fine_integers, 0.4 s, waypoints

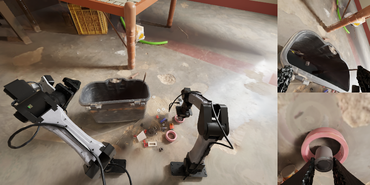R 324 -239 43, -4 0 -100, -1 -100 0, 28. L 236 361 427, 87 -9 -49, 34 -62 71, 94. Camera -101 56 850, 62 2 -78, 4 -100 1
32382,-23919,4267,31379,-110,-663,2750,23598,36057,42720,21418,9614,11923,9400

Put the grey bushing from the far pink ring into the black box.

31321,-17823,19634,32395,2660,4923,1650,23592,36042,42731,21410,9596,11928,9400
